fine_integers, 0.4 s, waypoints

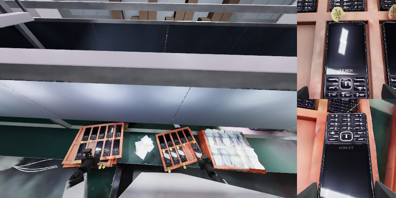R 240 -427 75, 79 1 -62, 22 -94 26, 55. L 233 499 170, 69 12 -71, 14 -99 -4, 69. Base. Camera 162 60 1005, 62 0 -78, 2 -100 1
24030,-42692,7534,26667,4683,12975,5500,23283,49860,17016,-28233,-1749,-11555,6853,0,0,0

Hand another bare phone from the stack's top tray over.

24515,-42726,6669,26821,4689,12582,4500,22582,49967,15610,-28313,-1827,-11410,7010,0,0,-4
